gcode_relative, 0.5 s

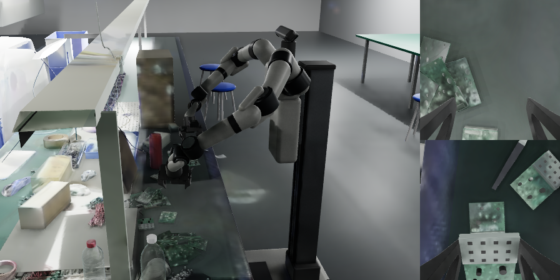R 370 -173 82, -4 44 -90, 99 13 2, 54. L 461 264 90, -4 -51 -86, -99 12 -3, 72. Camera 492 1795 828, -10 -93 -34, -99 11 0

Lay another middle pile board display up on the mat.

T1 G91 G1 X-8.3 Y-49.7 Z-25.4 A-19.7 B-1.3 C1.5 S44.0
T2 G91 G1 X18.8 Y61.1 Z-5.8 A17.9 B-1.6 C-1.6 S72.7
